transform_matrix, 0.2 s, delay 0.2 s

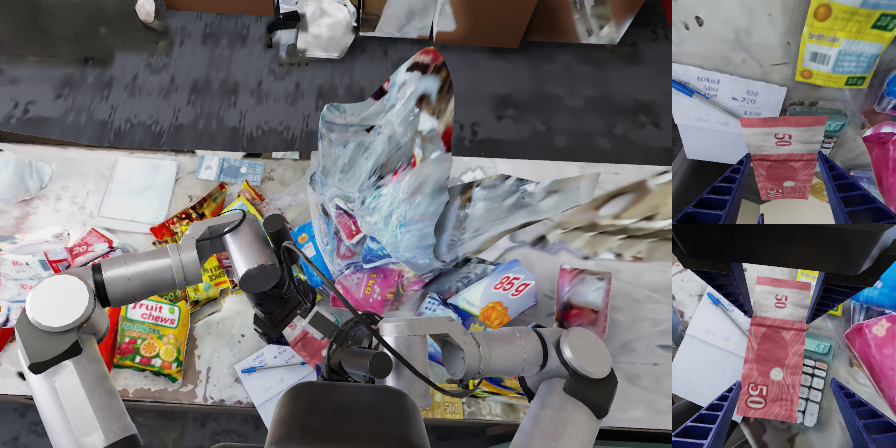R 279 0 113, 26 43 -87, 85 -52 0, 84. L 315 67 86, -17 -20 -97, 77 -63 -1, 64. Camera 71 -12 1100, 42 1 -91, 5 -100 1
right matrix: 0.454 0.853 0.259 0.279 0.737 -0.522 0.428 0.000 0.501 -0.004 -0.866 0.113; gripper: 0.084
left matrix: 0.609 0.775 -0.170 0.315 0.749 -0.632 -0.198 0.067 -0.261 -0.007 -0.965 0.086; gripper: 0.064

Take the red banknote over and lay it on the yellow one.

right matrix: 0.453 0.853 0.258 0.279 0.738 -0.522 0.428 0.000 0.500 -0.004 -0.866 0.113; gripper: 0.085
left matrix: 0.532 0.835 -0.143 0.312 0.806 -0.551 -0.215 0.060 -0.259 -0.001 -0.966 0.087; gripper: 0.054
